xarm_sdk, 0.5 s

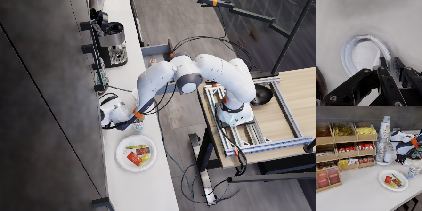R 713 -79 23, -6 -47 -88, 12 87 -47, 19. Camera 563 839 1484, -9 -55 -83, -99 16 0
arm.set_servo_cartesian([712.7, -79.0, 23.2, -152.0, 0.0, 172.3])
arm.set_gripper_position(183)

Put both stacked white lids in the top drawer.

arm.set_servo_cartesian([712.8, -79.0, 22.5, -151.9, 0.0, 172.3])
arm.set_gripper_position(87)
